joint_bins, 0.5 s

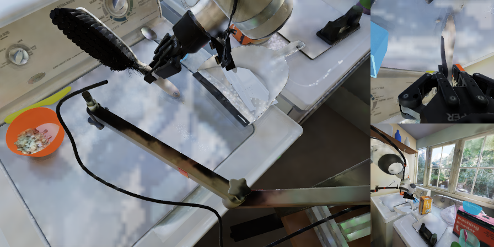R joints -4 41 54 -117 51 169 -88, 542 -434 82, 75 6 -65, 16 95 27, 23. Camera 566 -62 533, -13 -44 -89, -96 28 0

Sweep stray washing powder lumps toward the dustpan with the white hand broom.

129 123 122 134 121 110 135 0
